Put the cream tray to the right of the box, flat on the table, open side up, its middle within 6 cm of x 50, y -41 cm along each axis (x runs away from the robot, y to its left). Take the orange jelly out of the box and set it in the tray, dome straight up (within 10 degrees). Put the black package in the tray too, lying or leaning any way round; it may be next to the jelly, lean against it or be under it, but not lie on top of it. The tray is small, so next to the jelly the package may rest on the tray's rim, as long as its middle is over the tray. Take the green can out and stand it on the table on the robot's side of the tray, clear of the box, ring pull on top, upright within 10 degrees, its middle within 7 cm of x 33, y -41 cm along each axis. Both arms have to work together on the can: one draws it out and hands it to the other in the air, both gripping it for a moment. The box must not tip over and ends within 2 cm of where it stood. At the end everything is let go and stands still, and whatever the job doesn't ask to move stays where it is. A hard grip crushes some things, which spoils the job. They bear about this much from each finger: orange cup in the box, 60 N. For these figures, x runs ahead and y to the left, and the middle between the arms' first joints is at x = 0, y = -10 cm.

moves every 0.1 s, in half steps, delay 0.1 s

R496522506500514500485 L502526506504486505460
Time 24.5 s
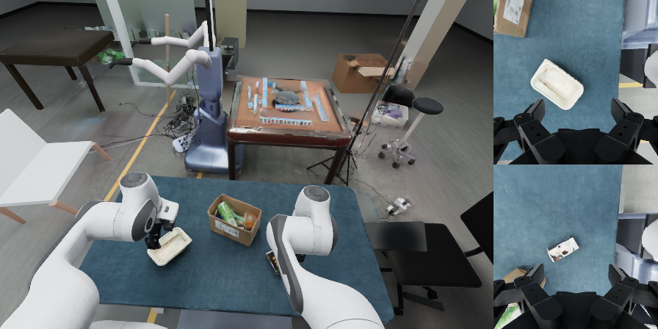C547 R549711340500600497493497400085e541622225 L423705350498600501492501400085e418624231

R491546511500528500485 L503550509506474511460
R485580520502544499488 L508588516509460520461
R480594523502556499500 L509602522512450523471
R479598526501558497500 L511608526513446525481
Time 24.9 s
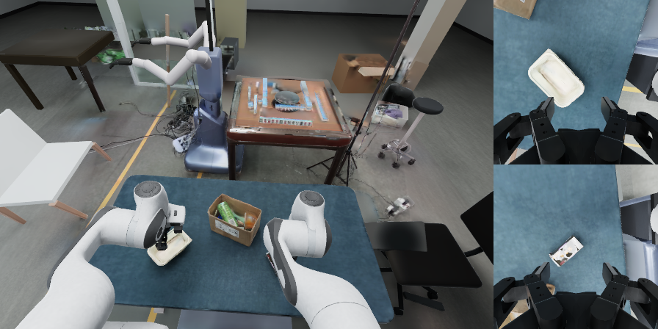C547 R547721342499600498468498405070e540620231 L424717352488599504516506401056e422622235

R479598526501558497500 L509608522513446525491
R480598528502560499500 L508606525513446525500
R481598525502560499500 L511606526513446525500
R483586525502552499500 L508594525509452522500
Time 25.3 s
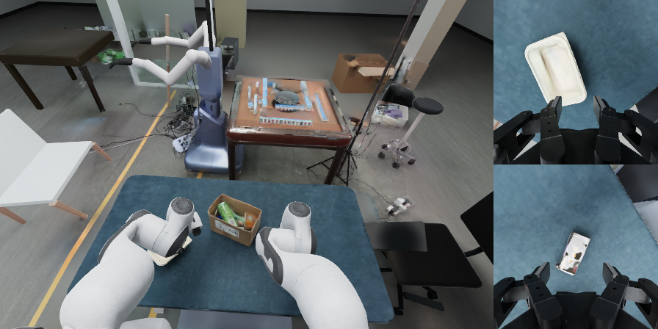C547 R542744348499600499426499433070e538616250 L426742356467594503555522419042e430617257

R484576522501544497500 L508582525509458520500
R489554516502534499500 L506560519508470516500
R492542513501524497500 L504546513506478513500
R498518507502512499500 L501518508504488507500
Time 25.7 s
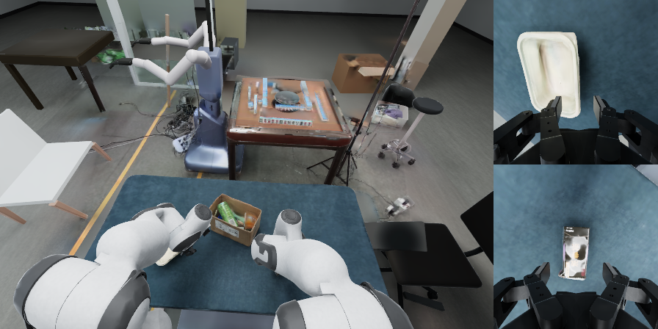C547 R539757351500600500411500454070e539615265 L428756359456590499570533436042e429616278

R501506504 L501504504
hold
hold
hold
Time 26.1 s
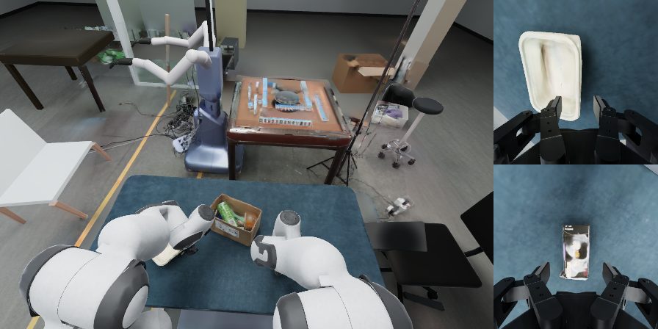C547 R539758351500600500410500455070e540616268 L428757360455589499570535438042e427617283

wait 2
R499526498 L489522499
R499552498 L476546497
R501572502 L468566498
R501570504499498498500 L469566502
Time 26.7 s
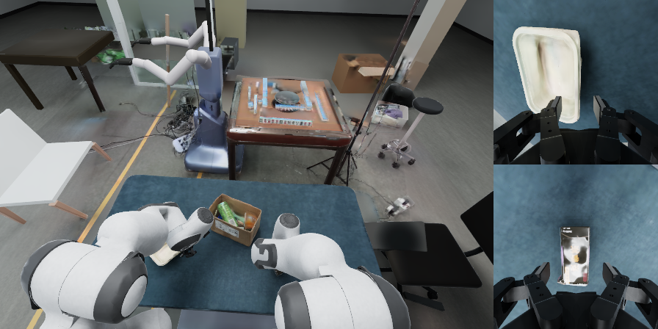C547 R539766351499600500411499455070e542617275 L424764358455589498570534437042e424618288

R501552504 L477548506
R499540504 L485536505
R501520504 L493518504
R499506504 L497506503
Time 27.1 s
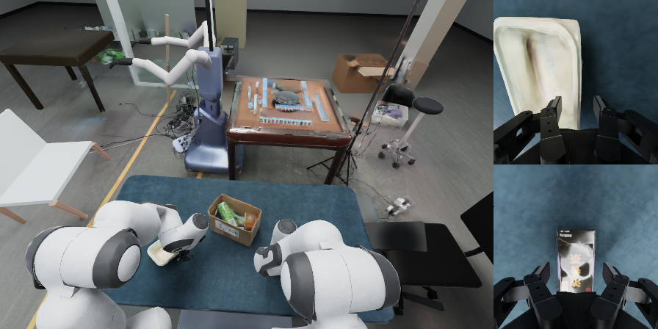C547 R540775351500600499411500455070e545620286 L420772358455589498570534438042e417621298

R497498503
hold
hold
hold
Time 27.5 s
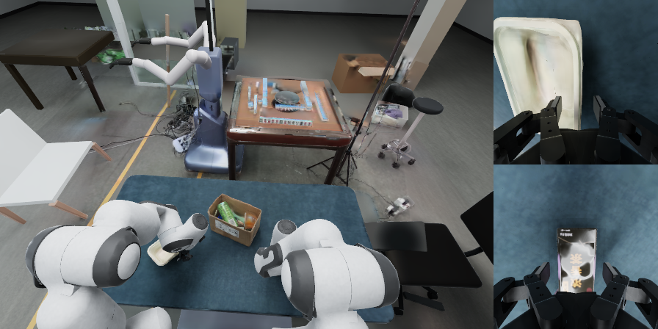C547 R539775351500600499411500455070e546620287 L420772359455589498570534438042e417621298

hold
hold
hold
hold
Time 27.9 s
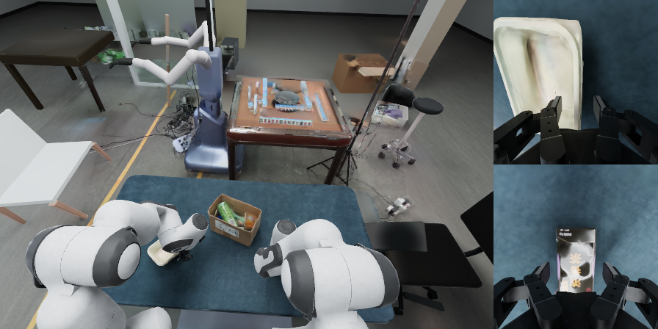C547 R539775351500600499411500455070e546620287 L420772359455589498570534438042e417621298

R500500500500500500460 L500500500499500498460
R500500500500500500460 L500500500499500498460
R500500500500500500460 L500500500499500498462
R500500500500500500460 L500500500500500500472
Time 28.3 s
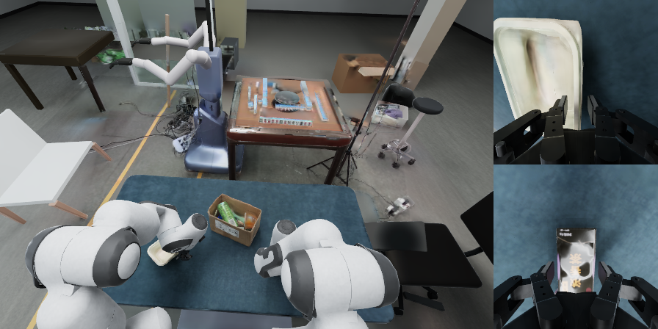C547 R539775351500600499411500455050e546620287 L420772359455590499570534438018e417621298

R500500500500500500460 L502500499500500500482
R500502500500500500460 L500500500500500500490
R500474500501500502460 L500472500500500500490
R500446500501500502460 L500442500500500500490
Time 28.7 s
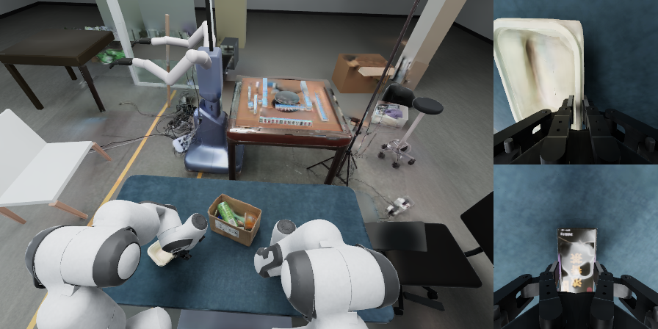C547 R539774351500600500411500455043e544619283 L420771359456590498571533438010e420620294

R524418509500506500490 L503406508500502500490
R545414515499510498490 L508396510500504500490
R583432529498516501490 L514388518498508501490
R601446538499522503490 L518382528498510501490
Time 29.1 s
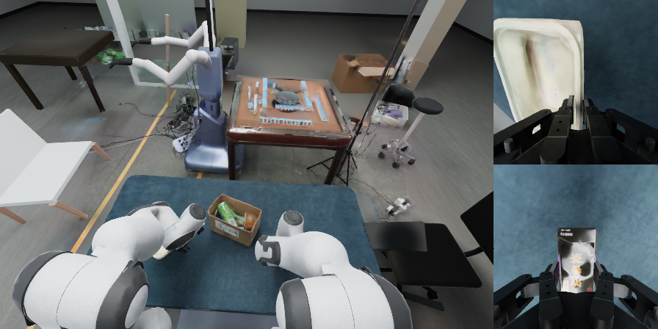C547 R548758355501600500408501462043e542616271 L421750362455589501568535435010e429616276

R611450541501522502490 L522376535497512499490
R604448541500522500490 L520378535497514499490
R602448540498522501490 L542390537497524499490
R605448543498522501490 L563402538498532501490
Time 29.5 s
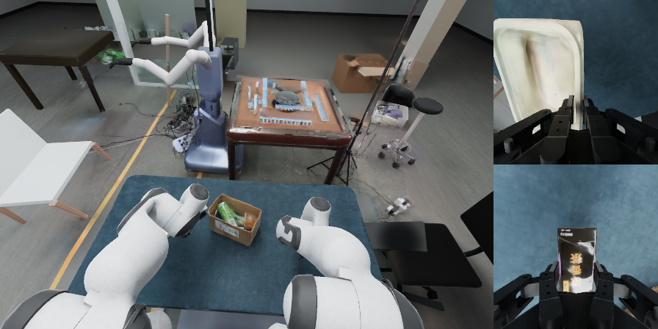C547 R571747363500600500402500479043e546616271 L427725370456589506559534427010e434617261

R605450543500522500490 L592424541500542500490
R602450542500522500490 L600438541500548500490
R588454536498520501490 L610458540499554498490
R580460532498516501490 L614468540497556499490
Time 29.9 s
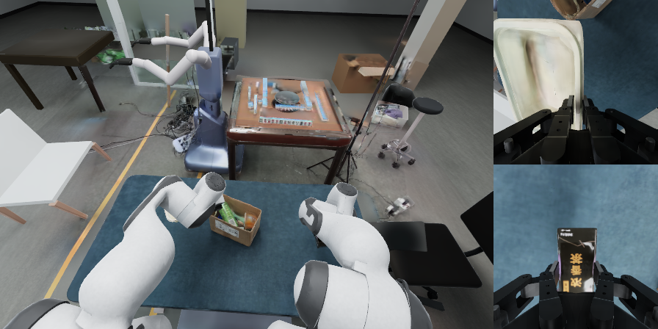C547 R590738370500600501400500494043e550617274 L445712377459589519534534412010e434617258

R557472525500512500490 L619480543497556499490
R542478520500510500490 L619486543500558500490
R518488509 L623492540500558500490
R504494505 L621496536500558500490
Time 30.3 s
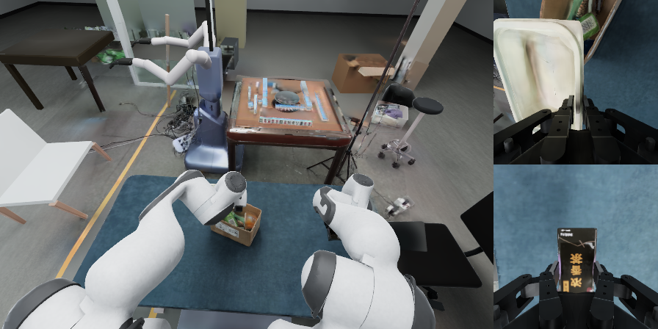C547 R602733375500600500400500503043e554618278 L474707386474590536488534407010e433616266

L624502537500558500490
L624504539500558500490
L623512535500558500490
L625514535500558500490
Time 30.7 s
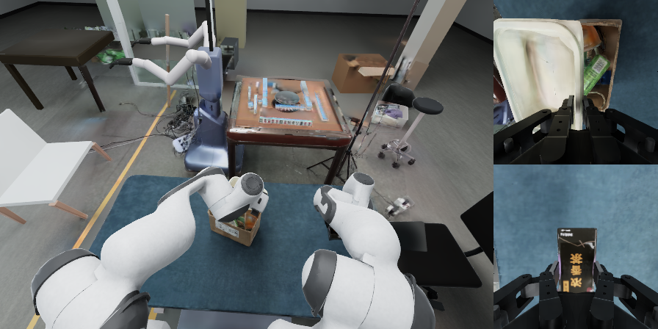C547 R602733375500600500400500503043e554618278 L500708392491590543449533421010e432617279

L622524531500558500490
L621530529499556498490
L618546524499554498490
L614558521500552500490
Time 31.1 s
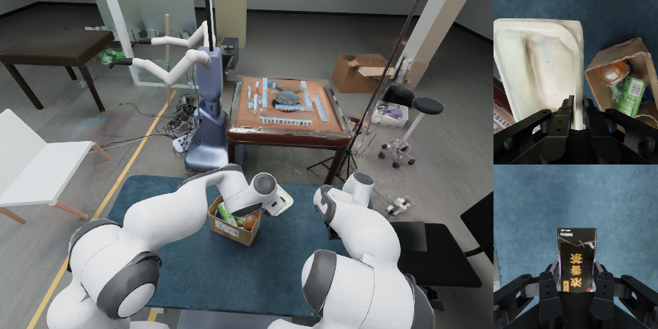C547 R602732375500600500400500503043e554618278 L523714397508590543423534445010e433622296

L596582510500542500490
L581596503500532500490
L554612491502522499490
L542616486502514499490
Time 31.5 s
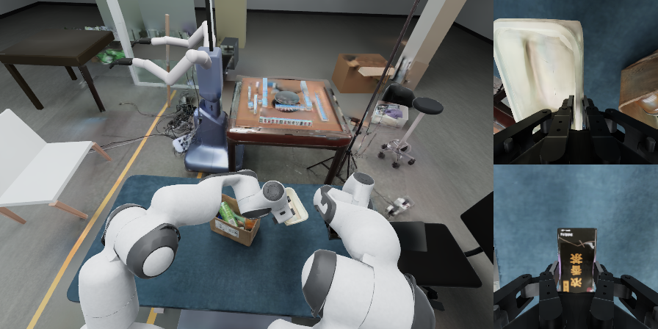C547 R602732375500600500400500503043e554618278 L543734396521590538410533471010e439634315

L529606486502510499490
L526592489502508499490
L522566495502506499490
L516550497502504499490
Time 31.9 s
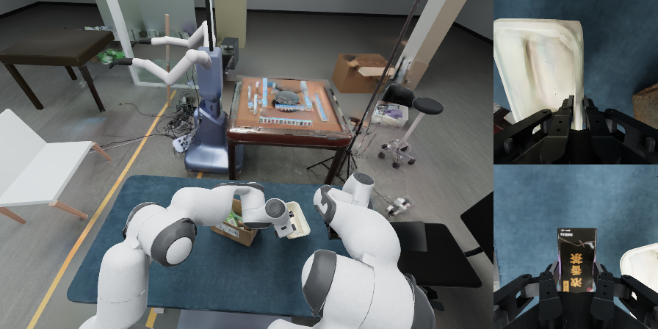C547 R602732375500600500400500503043e554618278 L548754392523590537408533477010e444642322

L509524501
L504508505
L501498504
hold
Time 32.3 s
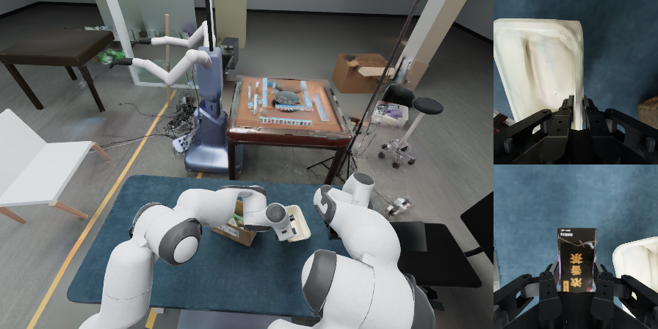C547 R602732375500600500400500503043e554618278 L549757392524590537408534478010e447645324

hold
hold
hold
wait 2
L498526501
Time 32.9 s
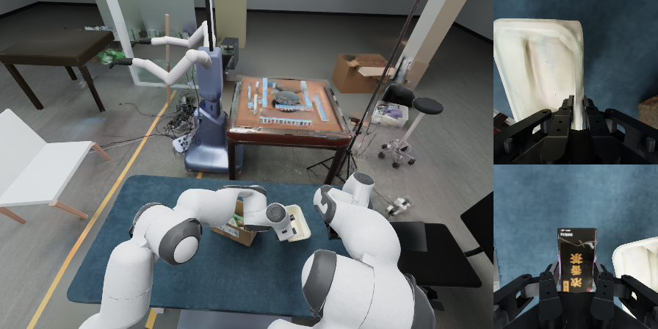C547 R602732375500600500400500503043e554618278 L549757392524590537408534478010e447646324

L499550503
L503560501
L506550504
L504532505
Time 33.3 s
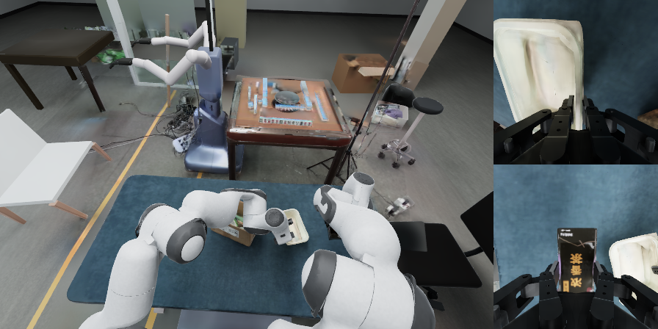C547 R602732375500600500400500503043e554618278 L548767392524590537408533478010e449649326

L503528501
L503516501
L501504504
L501496504
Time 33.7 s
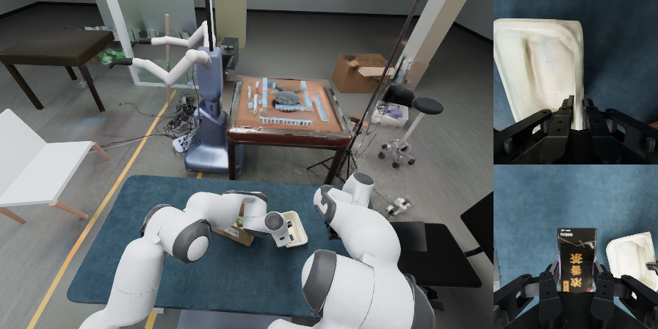C547 R602732375500600500400500503043e554618278 L548771392524590537408533478010e451652327

hold
hold
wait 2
L500498500500502500532
L500498500500502500532
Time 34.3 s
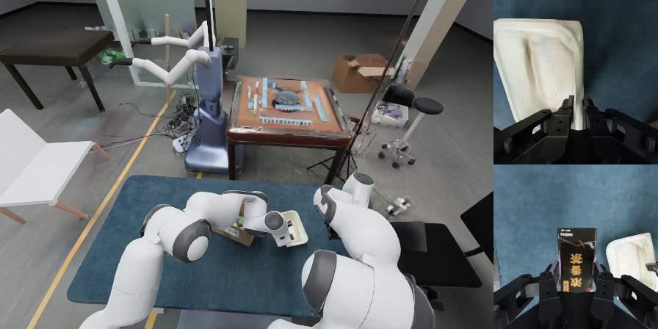C547 R602732375500600500400500503043e554618278 L549771393524590537408534479013e451652327

L500500500500500500529
L499500498500500500520
L494476489500500500511
L487450479
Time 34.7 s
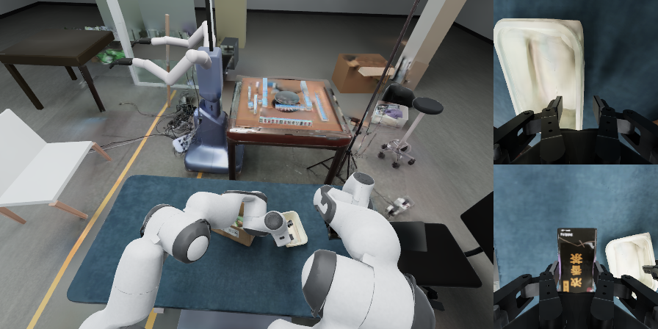C547 R602732375500600500400500503043e554618278 L548770392524590537408534479042e450649326

L478420471
L473412469
R478506511500496500490 L474402479
R454512521500490500490 L475392489496500501500
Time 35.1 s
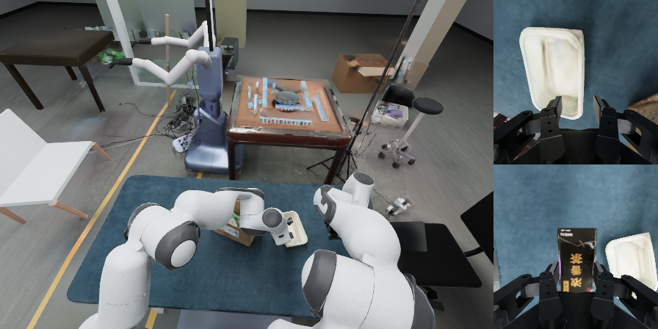C547 R601732375500600500400500502043e554618279 L545754387525589538408534479042e445639319

R420522539500486500490 L464388506492500503500
R408526547500484500490 L451392510489500506500
R402528553500484500490 L422420519485500507500
R402528553501484497490 L403442524481502506500
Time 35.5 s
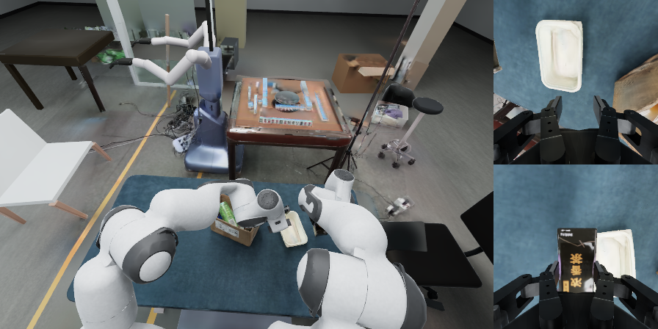C547 R584736382499600500400499491043e552619282 L536732389522592534408531476042e435629309

R406534552501482497490 L385472529479502507500
R407540550499482498490 L384482532477502508500
R440554537500490500490 L387492529477500508500
R468566525500496500490 L389494528479500507500
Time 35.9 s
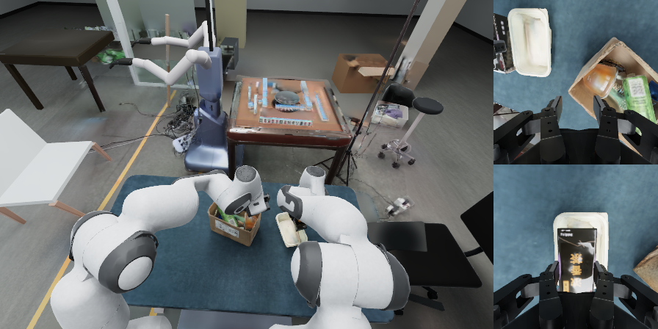C547 R562745393499600500403499478043e552622291 L509726396516597518406520472042e426624303

R496562508 L387500533479500507500
R499550504 L390502530479502507500
R501520504 L406504529480502504500
R501506502 L420510526484500503500
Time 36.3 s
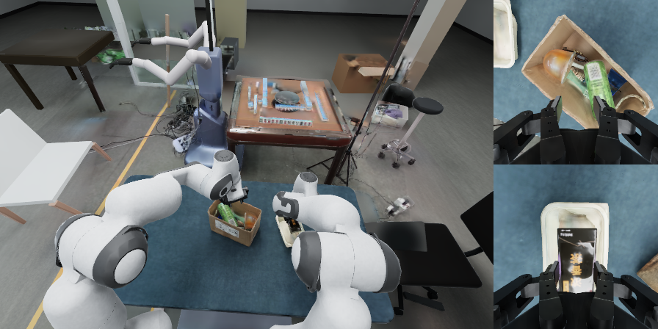C547 R562755394499600499403499477043e553625297 L485726403510599504405511470042e421624304

L449520517491500503500
L466524513492502503500
L489516506
L497504505
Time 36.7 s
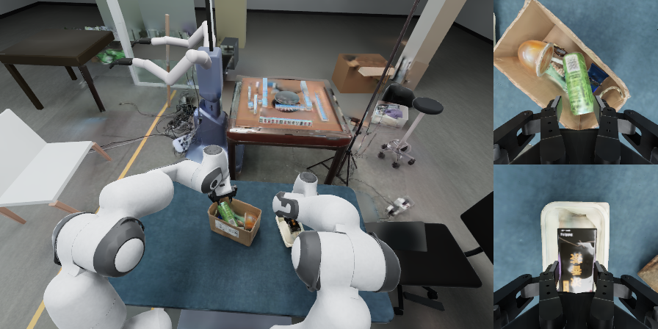C547 R562755394499600500403499477043e553625297 L477731405509600498405508469042e418626307

L503496503
hold
hold
hold
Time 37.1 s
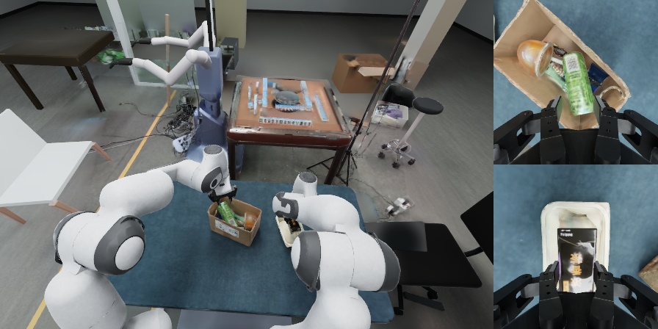C547 R562755394500600500403500477043e553626298 L477730405509600498405508470042e417627309

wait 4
R503522501 L501532502500498500529
R503542501 L503562501500498500529
R503562501 L505594503502498499525
R500560500501500497490 L506600504503498501516
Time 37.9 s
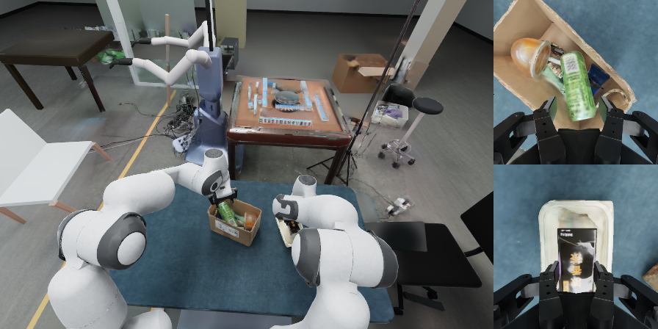C547 R562763394499600499403499477043e554628301 L478741405509600498405508468064e417629313

R500548500 L504582505503498501507
R498542501 L508566504
R501534502 L503548503
R503530501 L503542501
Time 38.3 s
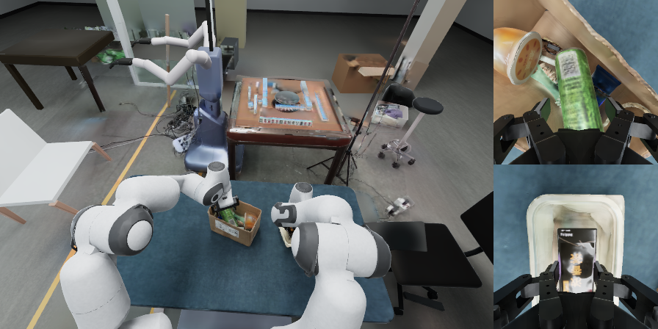C547 R562772394501600500403501477043e555632307 L479756406508600498406507468071e417635321

R501514502 L504538501
L503536501
L501520502
L501504502
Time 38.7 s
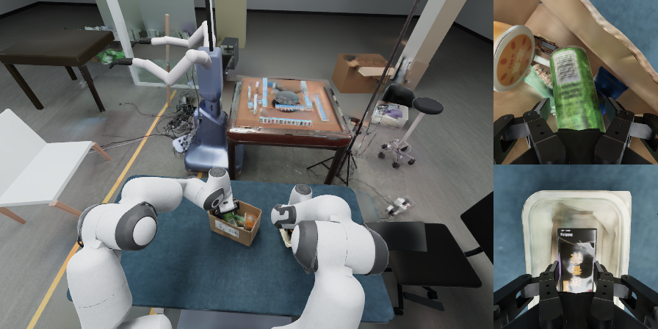C547 R562774394501600500403501477043e556633308 L479764405508600498406507468071e417638324

L501494502
L500496500
hold
hold
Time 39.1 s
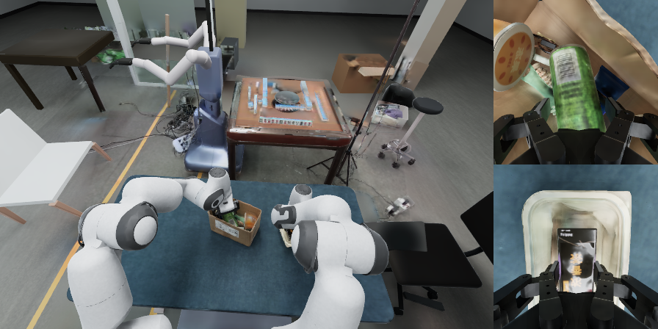C547 R562774394501600500403501477043e556633308 L479763406508600499406507468071e417638324

R500500500500500500514 L499498498498486501460
R500500500500500500510 L499498498498472501460
R500500500500500500510 L500498500498476501460
R500500500500500500505 L500500500498482501460
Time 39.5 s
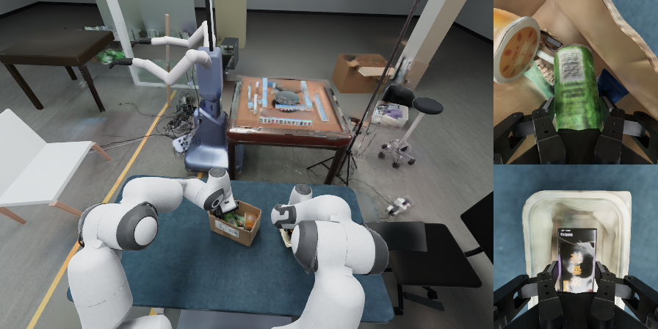C547 R562774394501600500403501477053e556633308 L479763406508600499411506455055e418638324

R500472500 L500500500498490501460
R500444500 L500500500500498500460
R497410497 L500500500500500500460
R496404493501500504500
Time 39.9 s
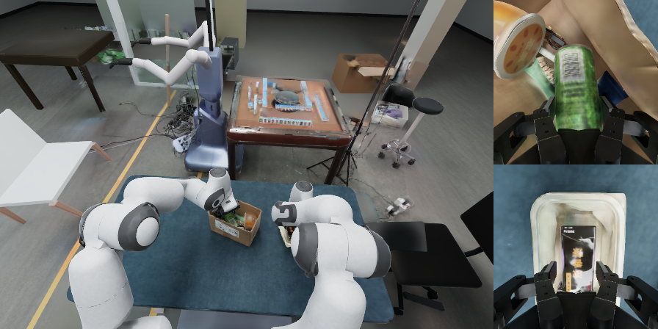C547 R562764395501600500403501477053e554629302 L479763406508600498413506451055e419637323

R480404483508498510500 L501480497
R467402475516498516500 L503458495
R448398463522500522500 L504430492
R440396459525500525500 L506416492
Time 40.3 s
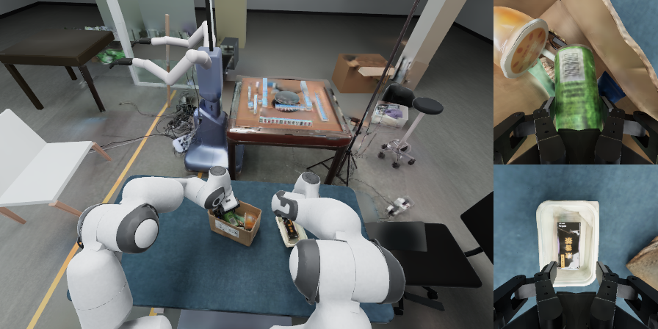C547 R556743391492599510403494477053e548620285 L480756405508600499413506451055e419634319

R438400459528498529500 L507396489
R441400461528498527500 L508378487
R440398459528498527500 L515366482492500494490
R438398459528500527500 L523370480484498489490
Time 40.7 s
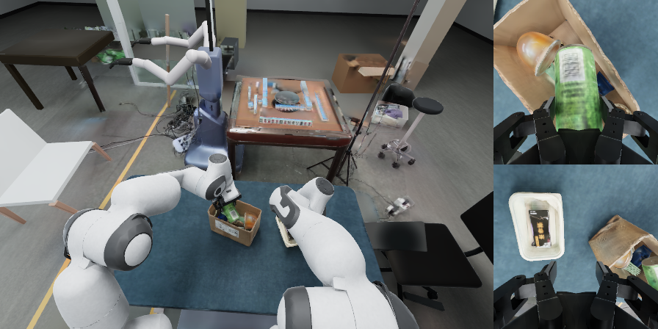C547 R543721384473592529405481474053e540616261 L482732402508600497413506451055e420628311

R441400461528500527500 L539418477465496476490
R443404460527498525500 L549454477451492468490
R449414466525498523500 L558482477445492461490
R456424468521500520500 L557480481448492463490
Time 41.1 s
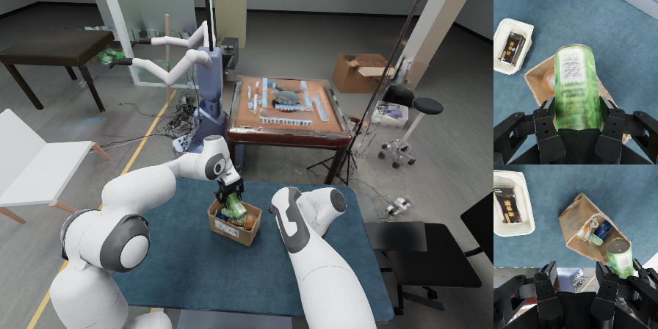C547 R531699376457578545410469468053e536618239 L491721397529590468418507444055e418630314

R469448477515500514500 L555470476450494464490
R475460483512500511500 L558468477448492464490
R489484493506500506500 L556474479448490463490
L554476480448492463490
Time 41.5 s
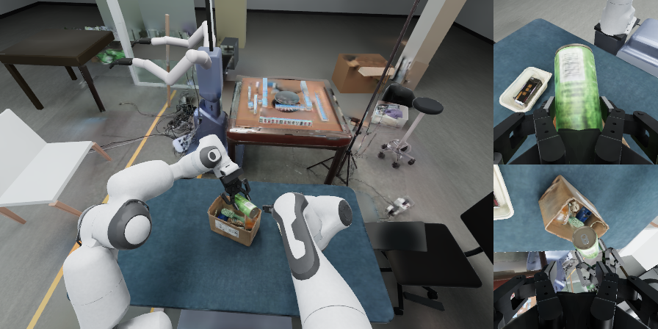C547 R525690373451570552413465466053e536621228 L502717391552562441423505436055e413642327

R504504501 L549474482456492468490
L543472484462494473490
L532476487470496478490
L522482491475496483490
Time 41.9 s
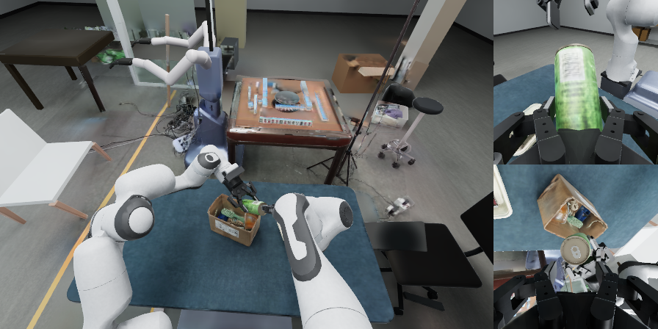C547 R526691373451570552413465466053e537621227 L511714387564534431426501432055e411652335

L511488501489496491490
L504488501
L501488502
L500494500
